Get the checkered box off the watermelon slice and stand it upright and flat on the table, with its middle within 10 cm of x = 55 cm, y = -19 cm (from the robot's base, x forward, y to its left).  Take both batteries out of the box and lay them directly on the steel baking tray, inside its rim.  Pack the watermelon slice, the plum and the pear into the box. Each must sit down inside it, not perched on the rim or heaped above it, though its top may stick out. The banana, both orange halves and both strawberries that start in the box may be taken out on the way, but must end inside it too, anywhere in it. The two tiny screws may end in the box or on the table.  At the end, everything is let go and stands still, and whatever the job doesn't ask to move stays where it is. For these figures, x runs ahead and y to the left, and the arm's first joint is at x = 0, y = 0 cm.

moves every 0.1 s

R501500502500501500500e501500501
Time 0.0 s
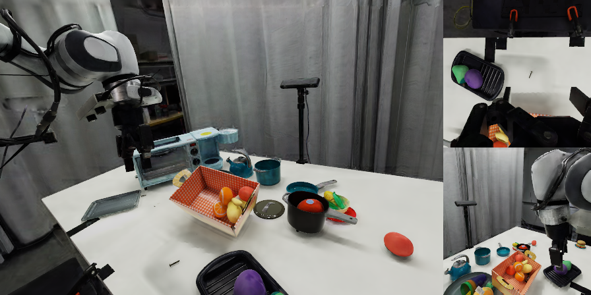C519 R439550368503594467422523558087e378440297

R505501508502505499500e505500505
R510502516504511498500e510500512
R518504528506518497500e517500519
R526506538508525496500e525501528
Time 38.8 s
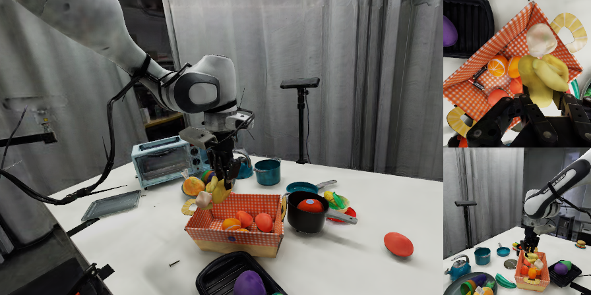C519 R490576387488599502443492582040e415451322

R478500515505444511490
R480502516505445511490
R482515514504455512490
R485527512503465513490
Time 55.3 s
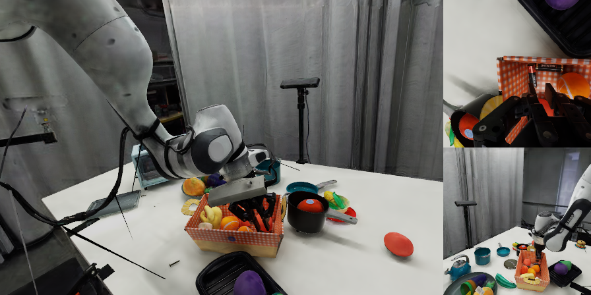C519 R514601366525597494407526525022e427460325

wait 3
R496497501500497503500
R491494502500494506500
R482491504500490511540
R474489506500487516540
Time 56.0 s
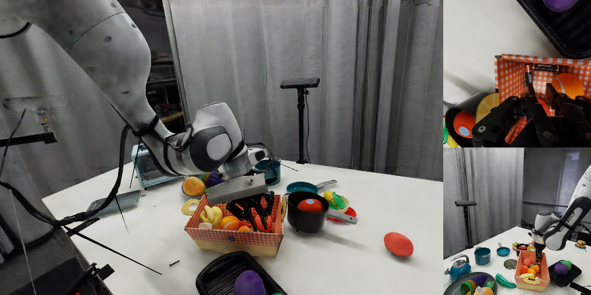C519 R511600366521598494404522520029e427459323

R470489508500485518540
R470490510501485519534
R475492510502487516524
R481495510502489513514
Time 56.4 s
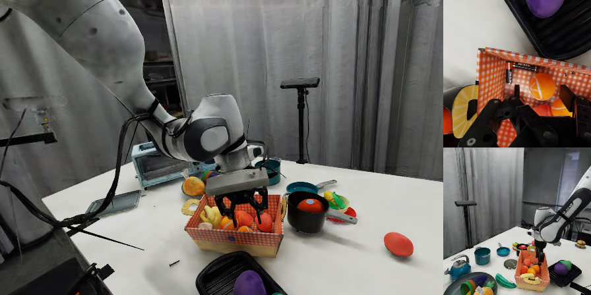C519 R503598367507600495401507507066e426456319

R489497509502493509505
R494498508502496507500
R497499508502498505500
R499499507502498504500
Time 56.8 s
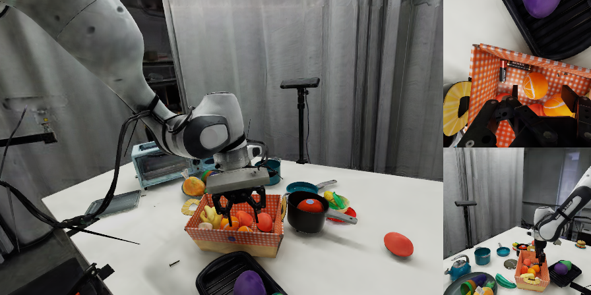C519 R501597368504600495400504503068e426456319

R499499507502499504500
R499499507502499504500
R500499506502499503500
R501501505
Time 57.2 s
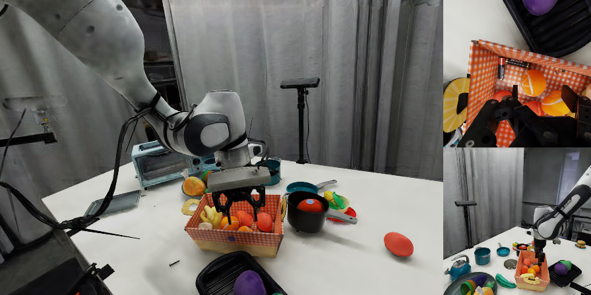C519 R501596369501600496400501503068e426456318

R501502503
R501503502
R501504501
R501504501
